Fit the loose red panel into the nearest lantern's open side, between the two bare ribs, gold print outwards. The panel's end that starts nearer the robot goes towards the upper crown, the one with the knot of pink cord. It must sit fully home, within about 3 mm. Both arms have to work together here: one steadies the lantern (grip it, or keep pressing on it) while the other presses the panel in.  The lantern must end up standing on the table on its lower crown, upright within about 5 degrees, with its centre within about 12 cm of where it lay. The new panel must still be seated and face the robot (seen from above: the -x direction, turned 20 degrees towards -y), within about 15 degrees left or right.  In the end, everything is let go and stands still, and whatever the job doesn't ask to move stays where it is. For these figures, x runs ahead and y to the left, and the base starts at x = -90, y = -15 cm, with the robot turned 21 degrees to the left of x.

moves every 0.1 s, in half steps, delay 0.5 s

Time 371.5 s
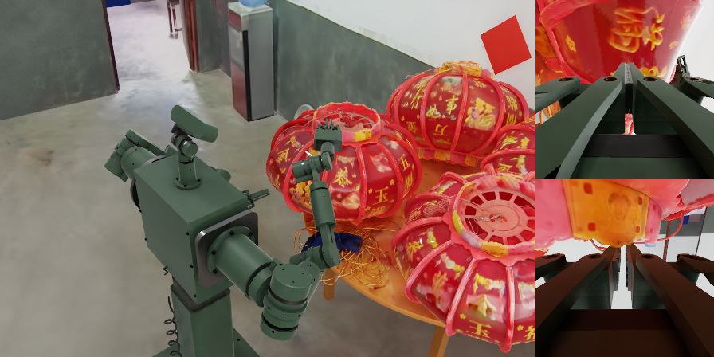C534 R562713662512513598401500513005e546740511 L505779645593465511466407488000e457754602 E500534

L498474499501502498500
L500484500
R500504500 L502486501
L503482502
L506484502
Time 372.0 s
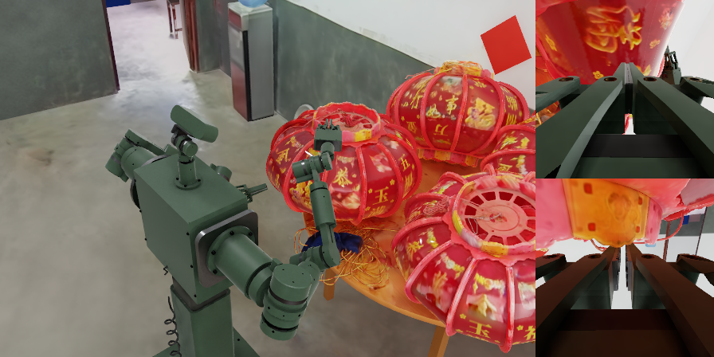C534 R562713662512513598401500513005e546740511 L503772645593463507464408487000e459752603 E500534

L504484501
L502490501
L506496502
L509496505
L509496505
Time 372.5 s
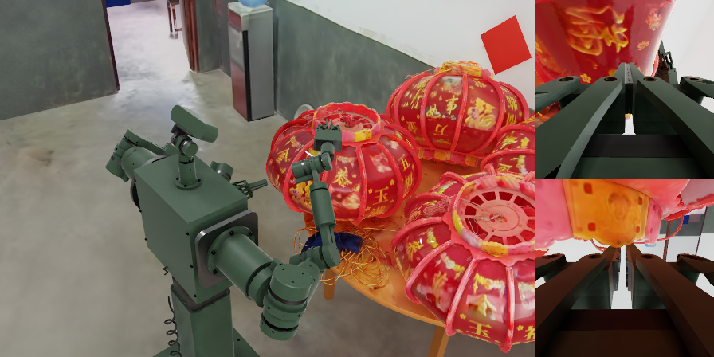C534 R562713662513513598401500513005e546740511 L504768645593463506464408487000e460750603 E500534

L508496503
L508498503
L509498502
L507498501
L506500502
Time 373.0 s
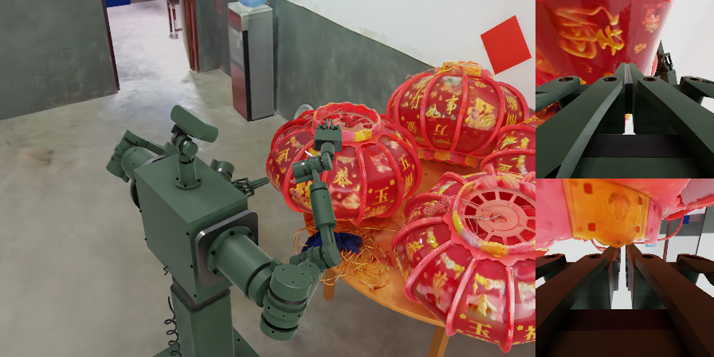C534 R562713662513513598401500513005e546740511 L506767646593463506464408487000e461748603 E500534

L505500504
L504498501
L504498501
L503500502
L503500502
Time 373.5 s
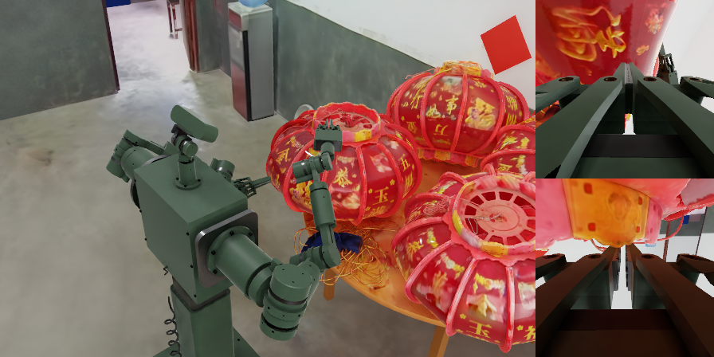C534 R562713662513513598401500513005e546740511 L508767647593463506464408487000e461748603 E500534

L504498501
L504498501
L506500502
L504500501
L502498501
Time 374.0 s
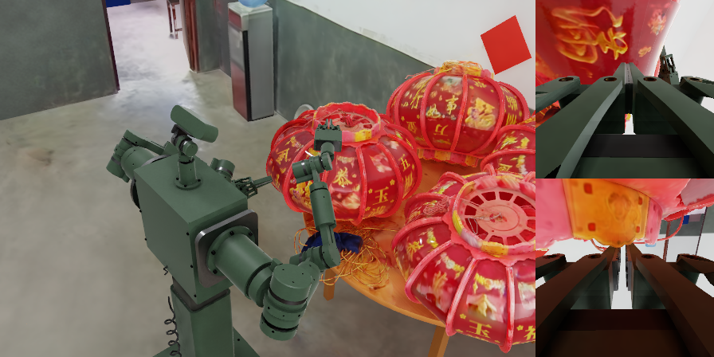C534 R562713662513513598401500513005e546740511 L509767647593463506464408487000e461747603 E500534

L503498502
L504500501
L504500501
hold
hold
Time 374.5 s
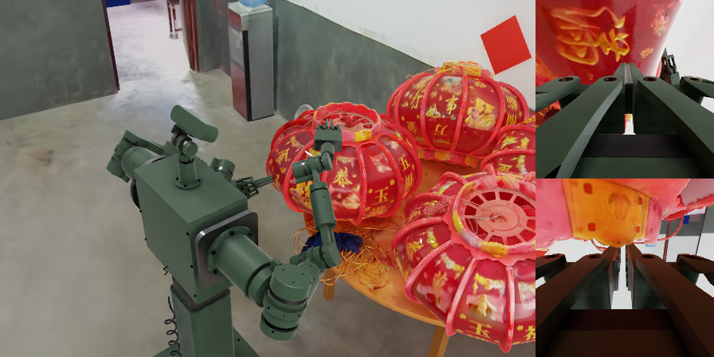C534 R562713662513513598401500513005e546740511 L510766647593463506464408487000e462747603 E500534

hold
hold
hold
hold
hold
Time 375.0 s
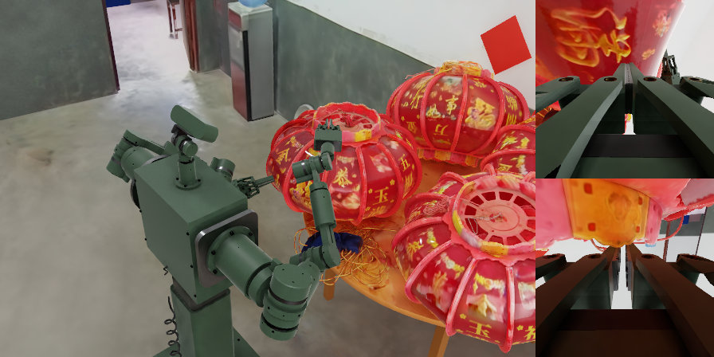C534 R562713662513513598401500513005e546740511 L511767648593463506464408487000e462747603 E500534

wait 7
L502500501
L504500501
L506498502
L505498504
L503500502
L504500501
hold
hold
hold
hold
hold
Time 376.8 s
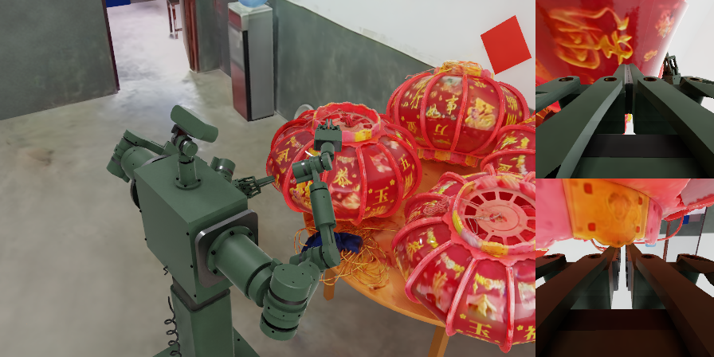C534 R562713662513513598401500513005e546740511 L512766648593463506464408487000e462746603 E500534

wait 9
L502500501
L503500502
L503498502
L503498502
L506500502
L506500502
hold
hold
hold
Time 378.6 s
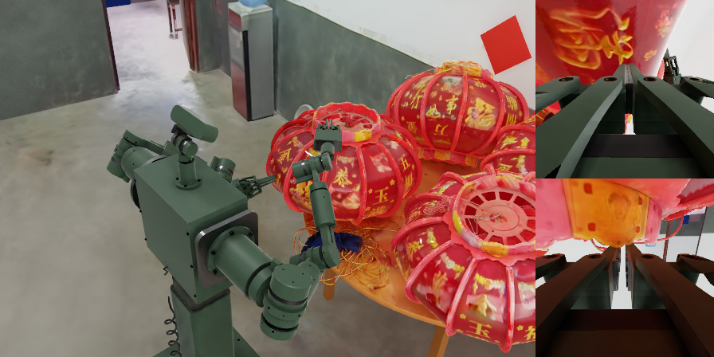C534 R562713662513513598401501513005e546740511 L513766649593463506464408487000e462746603 E500534

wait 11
R500504500 L502500501
R500506500 L503500502
R500506500 L503500502
R500504500 L504500501
R499504502 L506500502
R499504502 L503500502
R497504500 L504500501
R497506500 L506500502
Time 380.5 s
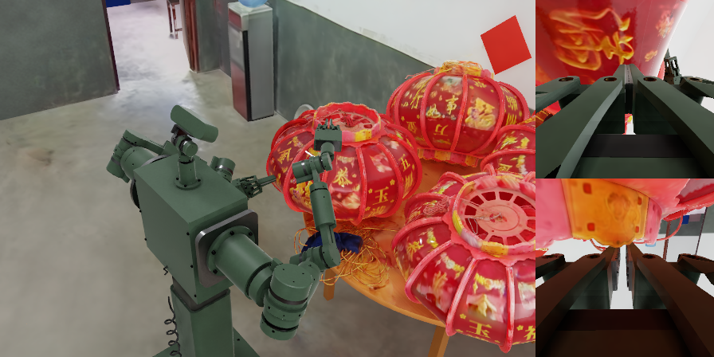C534 R562713662512512598401501512007e547740511 L513766649593463507464408487000e462746604 E500534

R497506500 L503500502
R497504500
R500500500500500500500 B500500500
R500500500
R497506500
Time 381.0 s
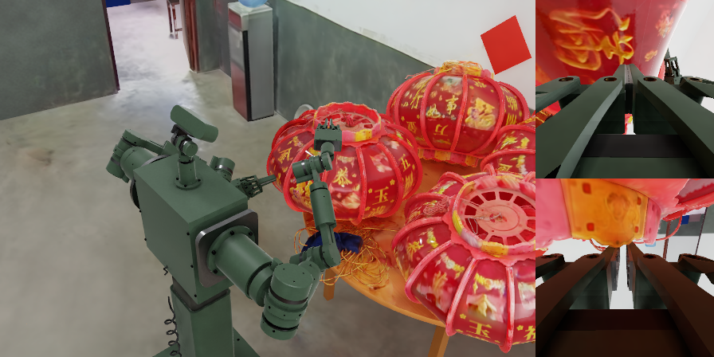C534 R562713662512512598401501512007e547740511 L514766650592463507464408486000e462746604 E500534

hold
hold
hold
L488500496
L477500494
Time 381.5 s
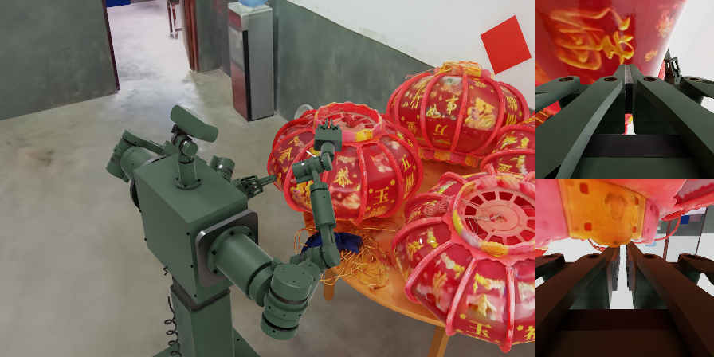C534 R562713662513512598401501513007e547741511 L514766650593463507464408486000e462746604 E500534

L474500495
L482500496
R500494500 L483502499
R500488500 L474500497
R500484500 L473500499
R500482500 L475502509500502500500
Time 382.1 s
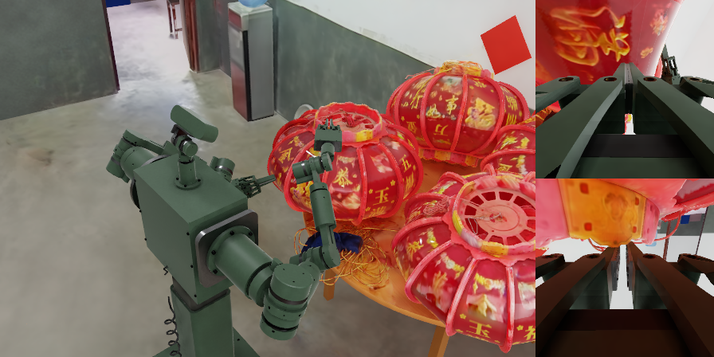C534 R562713662513512598401501513007e547740511 L510766649593463506464408487000e461747604 E500534

R499482502 L478502515500504500500
R499482502 L479500517500504500500
R498488499 L486500512
R497496500 L489500517500504500500e489516507
Re488500506 L488500521500506500500e486520512
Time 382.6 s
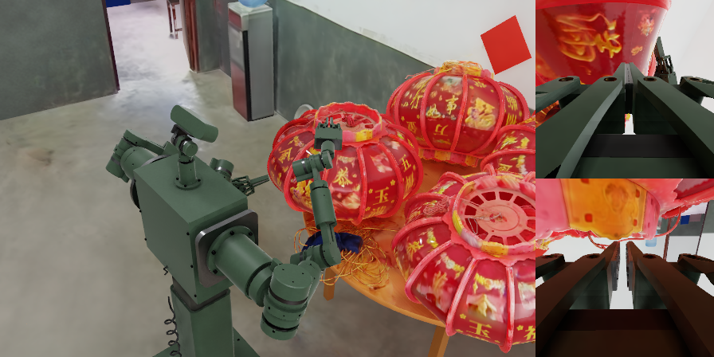C534 R562710662513513598401501513007e546739511 L504766649593462506463408487000e460749606 E500534

Re488500506 L487502520500506500500
L487500523500506500500
L491500518
L492500519500502500500
L491500524500506500500
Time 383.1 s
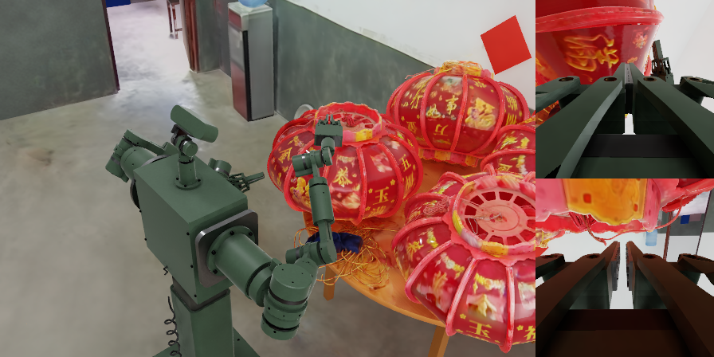C534 R562708662513512598401501513007e544739513 L500766654593462502463408488000e457753611 E500534

L490500525500506500500e482518516
L490502525500504500500e483520512
L494502513
L496500515499504502500
L497500523499506502500
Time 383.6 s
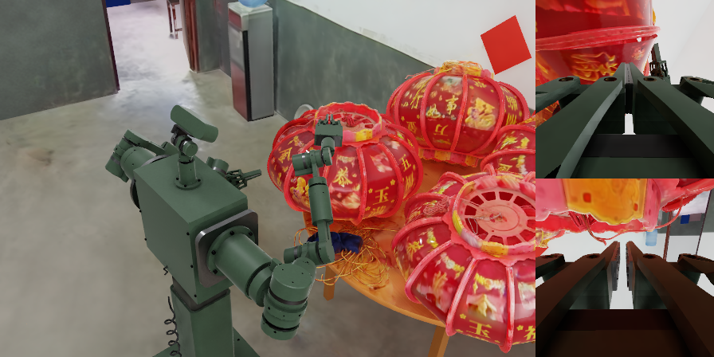C534 R562708662513512598401501513007e543739513 L498766659593462497462408490000e454756616 E500534

L496500528502504501500
L496500525501504498500
L500500526500506500500
L502500527
L502498527500504500500e482512516
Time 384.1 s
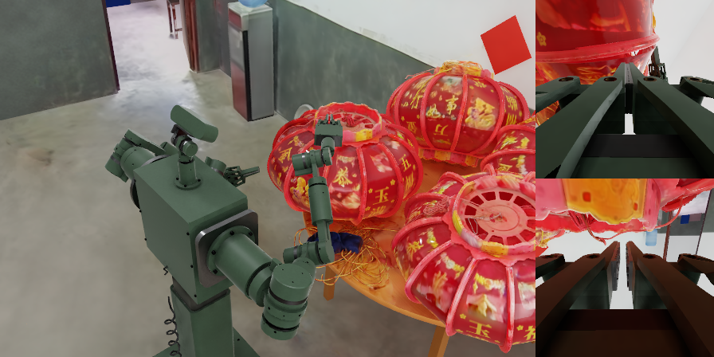C534 R562708662513512598401501513007e543739513 L496767665593463493462408492000e451759622 E500534

L501500524e479512517
L503502522500504500500
L505500527500506500500
L505500527500506500500
L505500527
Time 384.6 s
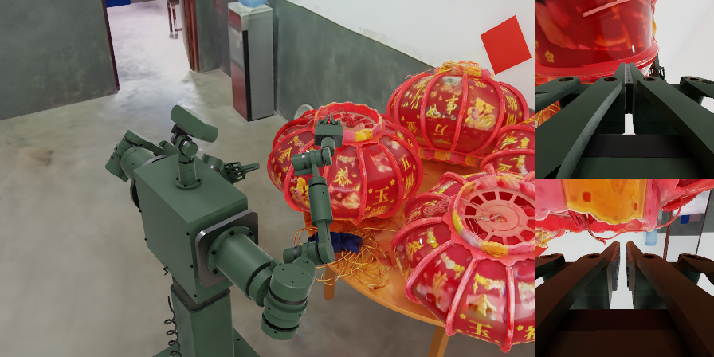C534 R562708662513512598401501513007e543739513 L496766673592463489462408494000e447761629 E500534

L509498525500504500500
L513498523500506500500
L511500521
L506500512500502500500
L510498503
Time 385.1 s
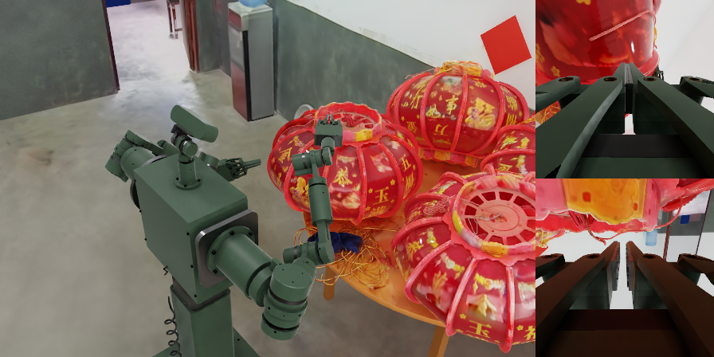C534 R562708662513512598401501513007e543739513 L497767679592463486462408495000e442762635 E500534

L518498504
L517500501e497506495
L516500500e498508493
L514502498
L514500498
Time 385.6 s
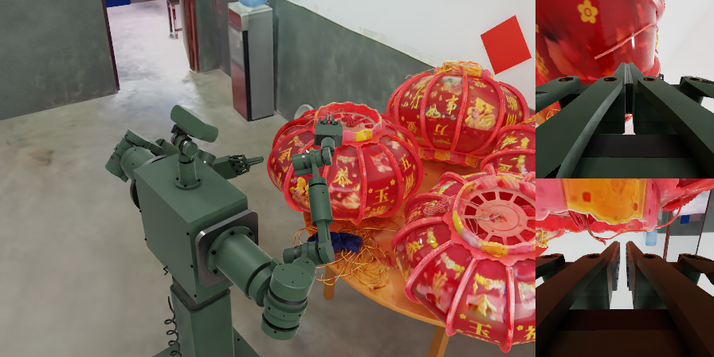C534 R562708662513512598401501513007e543739513 L501767684591463483462408497000e439762639 E500534

L512498497
L508498499
L510500500
L510500500
L508498499
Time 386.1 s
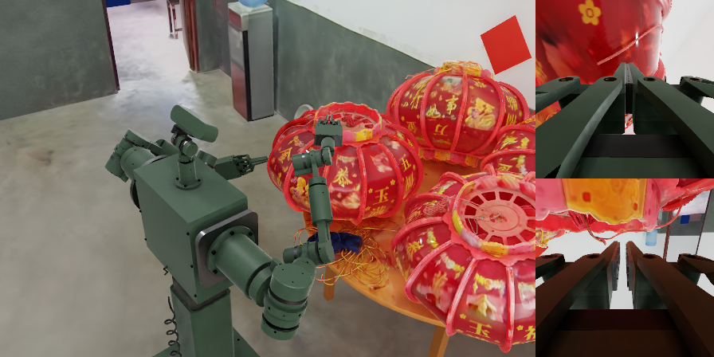C534 R562708662513512598401501513007e543739513 L505767684591463483462408497000e440762638 E500534

L506498499
L506500499
L506500499
L506498499
L506498499
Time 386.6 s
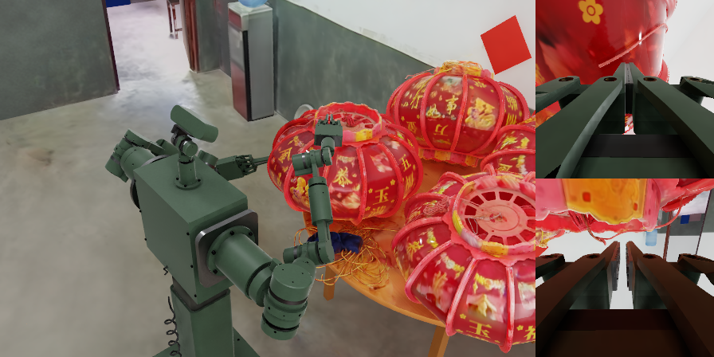C534 R562708662513512598401501513007e543739513 L508767683591463483462408497000e440762638 E500534

L506500499
L506500499
hold
L503498500
L504500501
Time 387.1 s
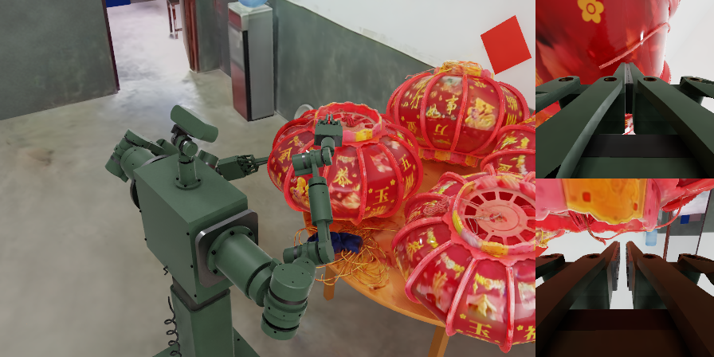C534 R562708662513512598401501513007e543739513 L509767683591463483462408497000e441761638 E500534

L506500499
L506500499
L504500501
L503498500
L503498500
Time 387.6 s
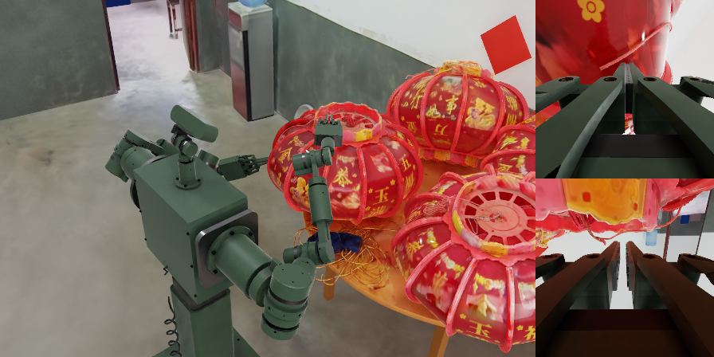C534 R562708662513512598401501513007e543739513 L510767683591463483462408497000e441761637 E500534

hold
hold
hold
hold
L503500500
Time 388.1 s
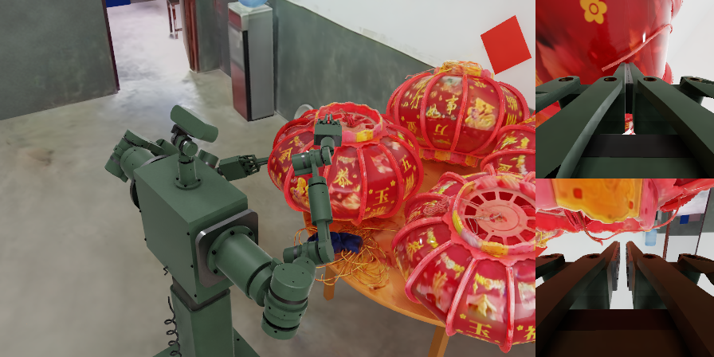C534 R562708663512512598401501512007e543739514 L510767684591463483462408496000e441761637 E500534

L506500499
L504500498
L503500500
L504500501
L506500499
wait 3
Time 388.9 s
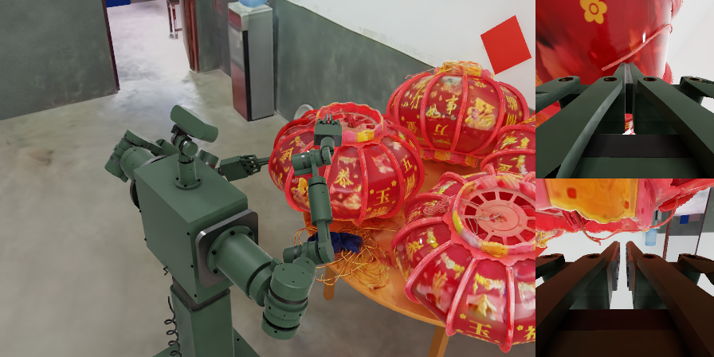C534 R562708663512512598401501512007e543739514 L511767683591463483462408497000e441761637 E500534

hold
R500490490 L496500502
R501482483 L492502501
R502480481 L490504503
R502480481 L490504503
R502480481 L490504503
R505486478e516500492 L488506503
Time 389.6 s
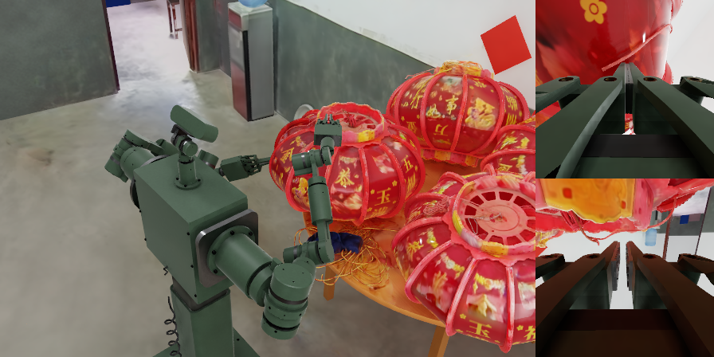C534 R562707661512513598401501512007e543739513 L511767683591463483462408496000e441761637 E500534

R509490476500502500500e517504491 L482506504
R511492476499504502500 L480506502
R510490477500504500500 L482508504
R510490477500504500500 L481508505
R508494481 L485506503
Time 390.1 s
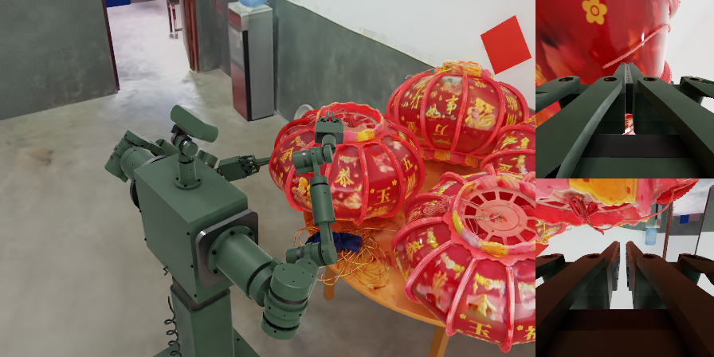C534 R562703656512512598401501512007e545740512 L509768684591463483462408496000e439762638 E500534

R509496482500504500500 L485506503
R513498477500506500500 L480508502
R511498476 L479510504
R513498477500504500500 L481508505e479516501
R514498476501506498500 L479508504e479516501
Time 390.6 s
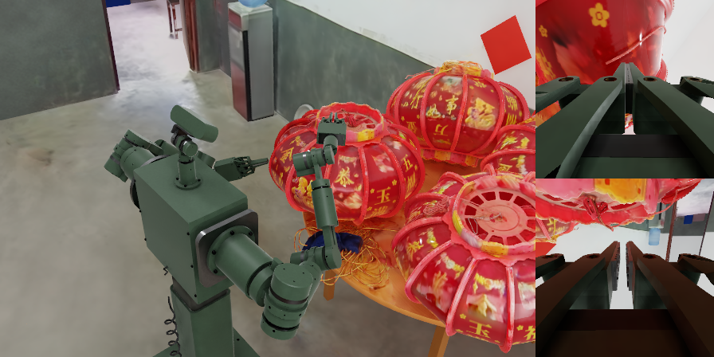C534 R565701650515513598401501515007e548742510 L504770685591463483462408496000e436764640 E500534

R513498477502506501500 L479510501
R511500480 L482508504
R511498480500504500500 L483508505
R513498477 L481508505
R513498477500504500500 L479508504
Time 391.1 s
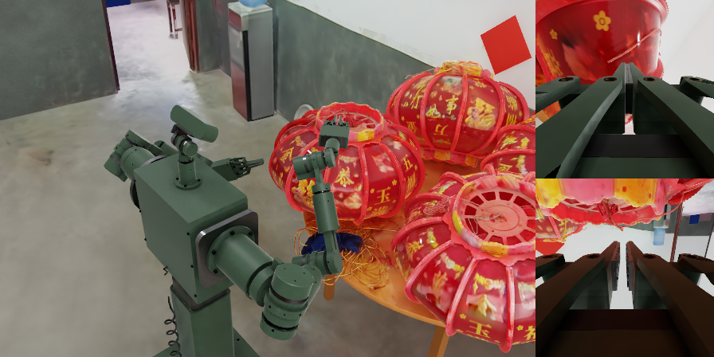C534 R568700643520513597402501520007e549745508 L499772686591463483462408496000e433766640 E500534

R514500476501506498500 L479508504
R511500476500506500500 L479508504
R513500477500506500500 L479508504
R511496480 L482508504
R512500479502504501500 L490504503
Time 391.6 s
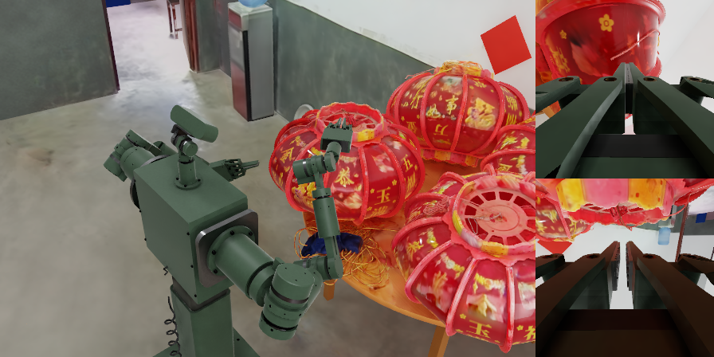C534 R572700637525513596403501525007e549748506 L493775687591463483462408496000e428768642 E500534

R513498477
R513498477500504500500
R514498476500506500500
R511498476500506500500
R513500477
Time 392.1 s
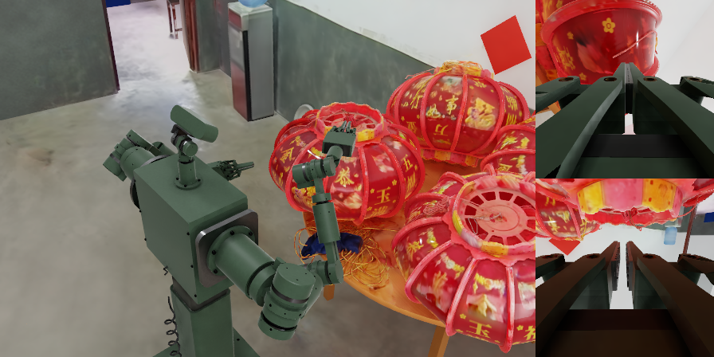C534 R575700630529512595404501529007e550751504 L489776688591463483462408496000e425769643 E500534

R511500480500504500500
R512498479e490508500
R512498479502504501500e490508500
R513498477502506501500
R511498476500506500500
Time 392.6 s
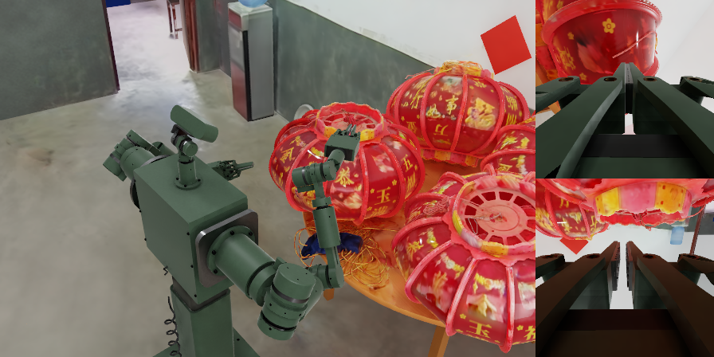C534 R579699624534512593406501534007e549753503 L489776688591463483462408496000e425769643 E500534

R511498476
R513498477500504500500
R513500480
R511500480500504500500
R513498477500506500500e492506501
